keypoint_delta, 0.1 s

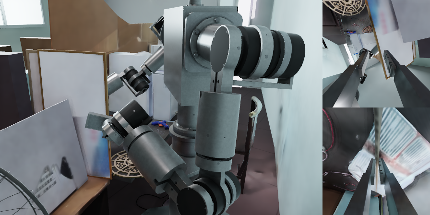R -424 672 1209, -13 99 -5, 34 0 -94, 7. L -188 345 814, -24 27 93, -94 -30 -16, 26. Base. Camera 704, 0 34 94, 100 0 0

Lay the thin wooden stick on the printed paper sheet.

R500507499502499494497499507 L500500500504501501496499499 B500500500
